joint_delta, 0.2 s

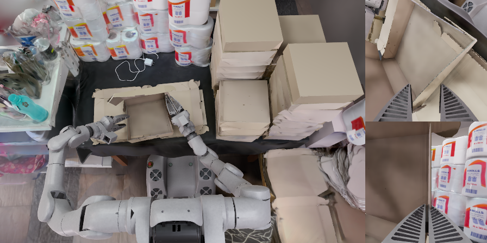R joints -66 -5 -55 -28 15 60 -12, 603 54 155, 85 50 15, 48 -87 13, 2. L joints 93 51 -4 -85 44 -50 -35, 495 293 88, 49 -51 -70, -53 46 -71, 55. Camera -4 -19 1359, 36 0 -93, -3 -100 -1

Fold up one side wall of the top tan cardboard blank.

R498501508499493499501498 L500500500500500500500501
